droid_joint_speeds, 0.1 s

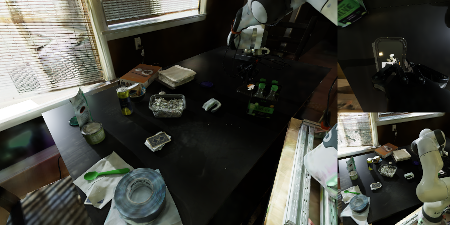R joints -20 61 -40 -88 42 130 30, 392 -553 47, -9 0 -100, 97 -23 -8, 27. Camera 205 496 530, 49 -63 -60, -80 -60 -3

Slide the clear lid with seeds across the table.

[-0.01, 0.00, 0.02, -0.02, 0.03, 0.05, -0.04, 0.68]
